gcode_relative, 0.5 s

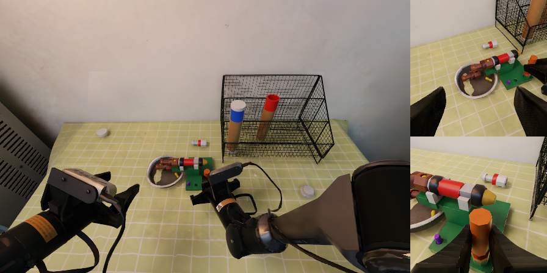R 301 28 67, 85 34 -41, 37 -93 -1, 18. L 202 216 209, 82 -30 -49, -38 -92 -6, 70. Camera 20 22 548, 69 2 -73, 1 -100 -2

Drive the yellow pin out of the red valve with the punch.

T1 G91 G1 X9.0 Y22.8 Z54.2 A2.4 B0.0 C3.8 S0.0
T2 G91 G1 X0.0 Y0.0 Z0.0 A0.0 B0.0 C0.0 S70.0
